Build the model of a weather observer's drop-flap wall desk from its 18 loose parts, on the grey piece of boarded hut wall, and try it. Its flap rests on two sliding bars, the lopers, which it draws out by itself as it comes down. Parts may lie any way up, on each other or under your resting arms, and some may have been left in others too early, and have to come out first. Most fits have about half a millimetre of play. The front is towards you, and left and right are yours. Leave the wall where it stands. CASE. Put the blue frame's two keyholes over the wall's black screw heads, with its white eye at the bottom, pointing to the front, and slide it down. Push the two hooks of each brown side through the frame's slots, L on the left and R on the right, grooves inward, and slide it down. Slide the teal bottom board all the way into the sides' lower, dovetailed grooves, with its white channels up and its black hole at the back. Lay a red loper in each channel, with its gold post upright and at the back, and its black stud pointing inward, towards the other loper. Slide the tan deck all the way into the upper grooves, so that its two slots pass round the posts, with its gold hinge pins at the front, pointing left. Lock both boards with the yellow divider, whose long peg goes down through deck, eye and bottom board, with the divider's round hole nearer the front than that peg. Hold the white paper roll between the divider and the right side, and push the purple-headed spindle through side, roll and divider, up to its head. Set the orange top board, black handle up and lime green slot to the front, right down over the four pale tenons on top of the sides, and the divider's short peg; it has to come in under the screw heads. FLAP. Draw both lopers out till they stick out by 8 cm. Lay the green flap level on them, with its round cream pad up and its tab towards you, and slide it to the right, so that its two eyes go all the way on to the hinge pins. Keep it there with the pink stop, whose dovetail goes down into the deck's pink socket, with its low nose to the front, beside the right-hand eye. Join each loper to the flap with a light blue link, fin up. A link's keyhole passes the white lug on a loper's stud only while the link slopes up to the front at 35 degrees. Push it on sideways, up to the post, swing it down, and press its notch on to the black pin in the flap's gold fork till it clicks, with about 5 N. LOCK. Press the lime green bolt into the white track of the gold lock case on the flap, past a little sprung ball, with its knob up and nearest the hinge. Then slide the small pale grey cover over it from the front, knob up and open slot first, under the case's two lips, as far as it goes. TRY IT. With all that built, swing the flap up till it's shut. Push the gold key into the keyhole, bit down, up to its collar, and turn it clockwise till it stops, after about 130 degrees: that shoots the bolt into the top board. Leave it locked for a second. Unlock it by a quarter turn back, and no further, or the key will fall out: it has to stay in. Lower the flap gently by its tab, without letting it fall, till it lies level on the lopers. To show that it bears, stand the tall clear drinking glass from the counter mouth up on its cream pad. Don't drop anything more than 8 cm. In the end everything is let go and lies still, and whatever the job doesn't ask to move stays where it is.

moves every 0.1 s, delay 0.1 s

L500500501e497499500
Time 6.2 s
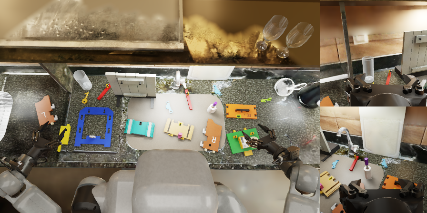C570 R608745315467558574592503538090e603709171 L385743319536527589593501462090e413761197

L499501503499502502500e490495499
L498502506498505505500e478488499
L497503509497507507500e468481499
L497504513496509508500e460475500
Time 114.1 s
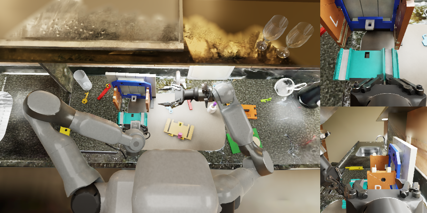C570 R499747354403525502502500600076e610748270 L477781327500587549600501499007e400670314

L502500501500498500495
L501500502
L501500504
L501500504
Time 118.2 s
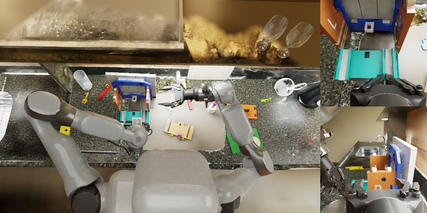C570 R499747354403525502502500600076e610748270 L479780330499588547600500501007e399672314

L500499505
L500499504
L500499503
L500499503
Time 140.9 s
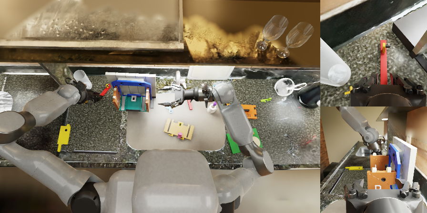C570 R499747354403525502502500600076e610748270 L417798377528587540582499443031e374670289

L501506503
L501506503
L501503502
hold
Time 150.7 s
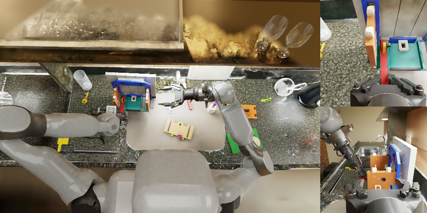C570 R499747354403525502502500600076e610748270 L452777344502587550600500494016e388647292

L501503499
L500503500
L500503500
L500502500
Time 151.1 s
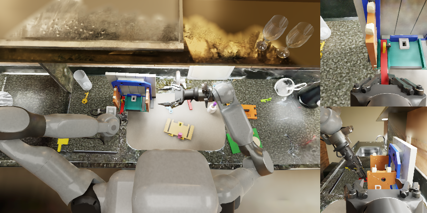C570 R499747354403525502502500600076e610748270 L452778343503587550600500494016e386650292

L500503500
L500503500e495507500
L500504500e495508501
L500505499
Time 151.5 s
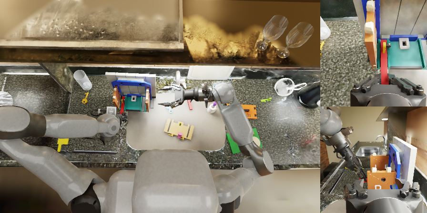C570 R499747354403525502502500600076e610748270 L452779344503587550600500494016e386651292

L499505499
L499503500
L500502500
L500503500
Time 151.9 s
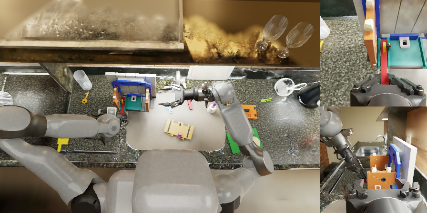C570 R499747354403525502502500600076e610748270 L452780343503587550600500494016e385653293

L499503500
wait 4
L500500500
hold
hold
hold
L500500500500500500514
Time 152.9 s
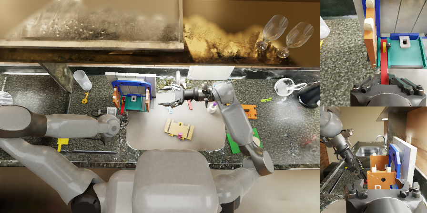C570 R499747354403525502502500600076e610748270 L452781343503587550600500494016e385653293

L500500500500500500510
L500500500500500500507
hold
hold
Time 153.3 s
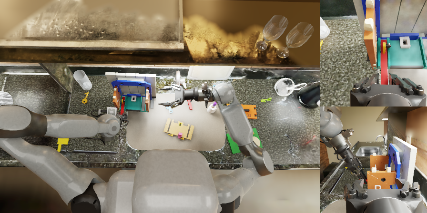C570 R499747354403525502502500600076e610748270 L452781344503587550600500494025e385653293

hold
L500493497
L499485494
L499470490
L499460487
L501473493
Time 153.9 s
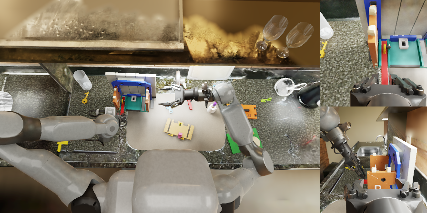C570 R499747354403525502502500600076e610748270 L451771340502587549600500495025e383649287

L502491499
hold
hold
L500499500500502500500e499498497
L497499501499507501500e499492490
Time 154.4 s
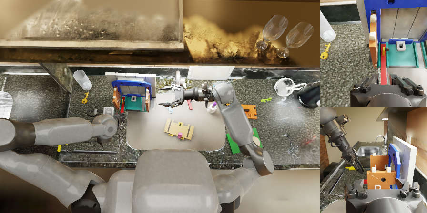C570 R499747354403525502502500600076e610748270 L452768340503587550600500494025e381646282

L490499500498513501500e499486481
L480500497495516502500e499481472
L469502488491515504500e499480468
L461502480489513504500e499481466
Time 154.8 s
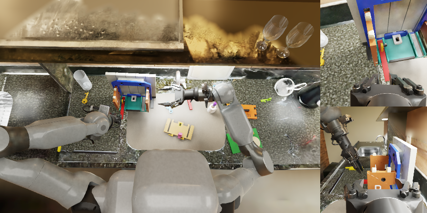C570 R499747354403525502502500600076e610748270 L448769337511590542596501473025e381641274

L459501474488509503500e499484467
L463500475489505503500e499488473
L475499484493502502500e500493483
L488499494e500497493
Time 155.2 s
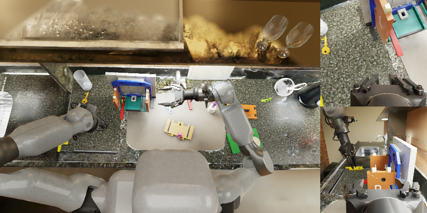C570 R499747354403525502502500600076e610748270 L434770326513596526592498461025e380636263

L496500499
hold
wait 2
L495503499499500501500e502499502
L483513496494498501500e506497509
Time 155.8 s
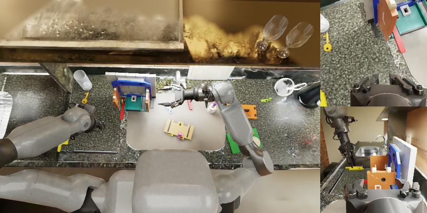C570 R499747354403525502502500600076e610748270 L432770325512596524592498461025e381635262

L466525491489494500500e510497519
L447534487485490501500e515497527
L431537481483488503500e518498534
L418534476482488505500e521501538
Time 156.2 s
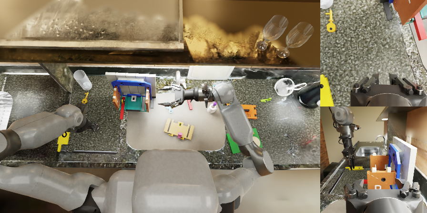C570 R499747354403525502502500600076e610748270 L417780320511599509595492471025e385634270

L412526472482488506500e522504540
L411515471484489508500e522507539
L415505473486491509500e521509536
L427497477488493508500e519511531
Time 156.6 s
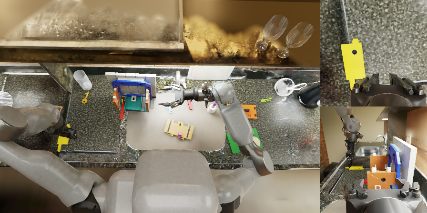C570 R499747354403525502502500600076e610748270 L385789308505599485599494488025e394635285

L443493484491495507500e515510524
L465494491495497504500e509507515
L485498496498499502500e503503506
L496500499
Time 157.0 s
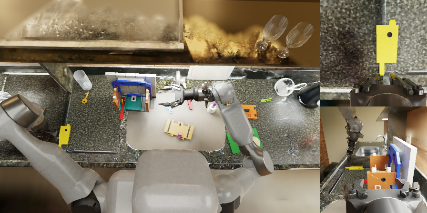C570 R499747354403525502502500600076e610748270 L366787302499597475600499495025e399638294

hold
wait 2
L497499499e499499498
L489495500503500501500e496496492
L478491500506500503500e492491483
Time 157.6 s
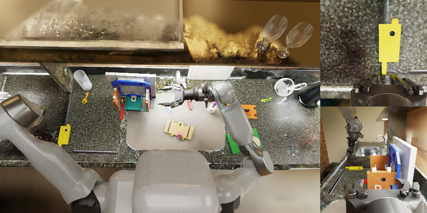C570 R499747354403525502502500600076e610748270 L364787302498597475600501494025e399638293

L467487497509499504500e488487474
L461485495512499505500e484486466
L456484492513498506500e482485458
L457485488515498505500e479487452
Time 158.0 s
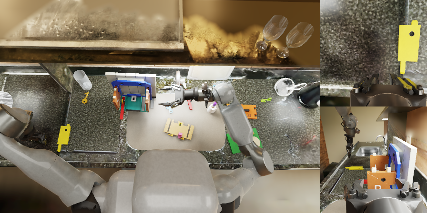C570 R499747354403525502502500600076e610748270 L349781301491599489599509495025e394633282

L458488485516498504500e478491446
L464494481517498503500e476496442
L472501482518498503500e476502439
L482508482518498501500e476509438
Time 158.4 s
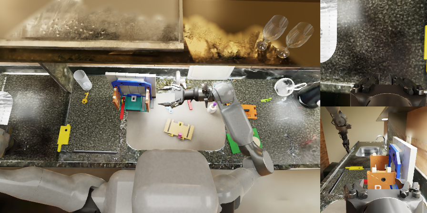C570 R499747354403525502502500600076e610748270 L332777296483598513599517499025e385631260

L494515488519500499500e476517440
L504520494520500498500e477523443
L516524502520500497500e478530448
L526525511520502496500e480535454
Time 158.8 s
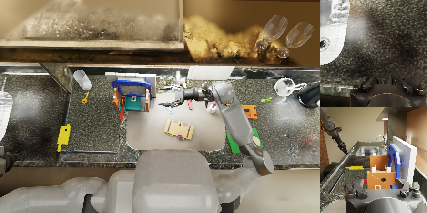C570 R499747354403525502502500600076e610748270 L329783293483590540598517503025e376638236

L536523520521503495500e481538461
L542520526520503494500e483540468
L547515531519504493500e485540475
L548508534519504494500e487539482
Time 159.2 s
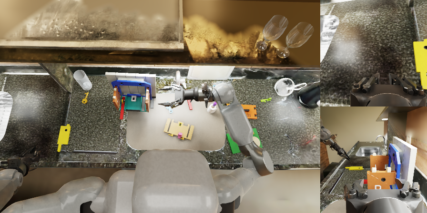C570 R499747354403525502502500600076e610748270 L343791302490575565599511503025e368653221

L547503534518504494500e489536488
L546500532516505494500e490532493
L539496528513504495500e492527496
L532494522510503496500e495521498
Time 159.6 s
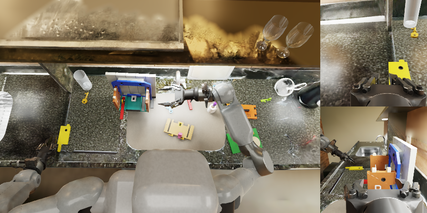C570 R499747354403525502502500600076e610748270 L361792316499557582600504498025e364667216

L525494517508503497500e496515499
L516497510505502498500e497510501
L507499504e499505501
L503500502
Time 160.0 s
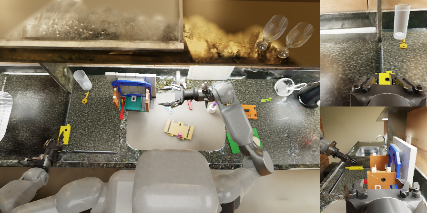C570 R499747354403525502502500600076e610748270 L369790321504549587600501495025e363672216

L502500501
L502500501
L502500501
L502500501
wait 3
L501500500500500500540
L500500500500500500540
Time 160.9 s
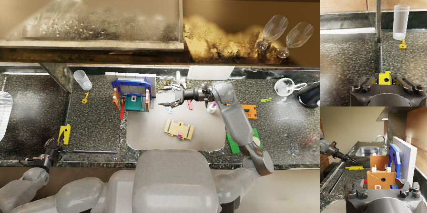C570 R499747354403525502502500600076e610748270 L369790322504549587600501495031e362672216

L500500500500500500533
L500500500500500500514
L500500500500500500505
hold
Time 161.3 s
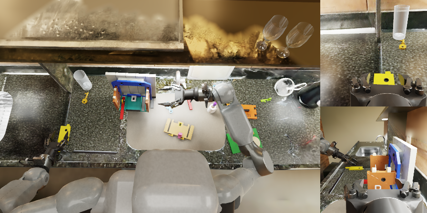C570 R499747354403525502502500600076e610748270 L369790322504549587600501495069e362673216

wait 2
L501505504
L502510509501500499500
L501515512
L498518513
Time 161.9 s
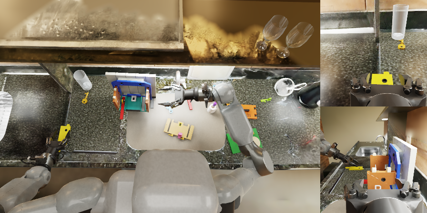C570 R499747354403525502502500600076e610748270 L371793324505548588600500494070e361675219

L498514510e496515508
L497509507e498511502
L497508505
L499508505
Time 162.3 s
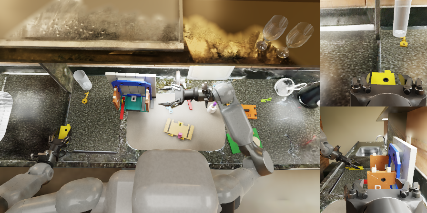C570 R499747354403525502502500600076e610748270 L370798328505548588600500495070e359681223

L499505502
L498501501
L497500500500499500473
L498500500500499500473
